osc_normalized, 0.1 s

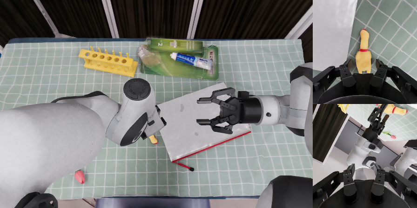R 452 -125 255, -9 100 0, -82 -8 -56, 50. L 465 57 28, 0 0 -100, -62 79 0, 63. Camera 236 -8 845, 36 3 -93, 7 -100 0

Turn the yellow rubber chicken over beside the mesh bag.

[0.000, 0.000, 0.000, 0.000, 0.000, 0.000, -0.18, -0.002, 0.002, -0.019, 0.000, 0.000, 0.000, -0.49]
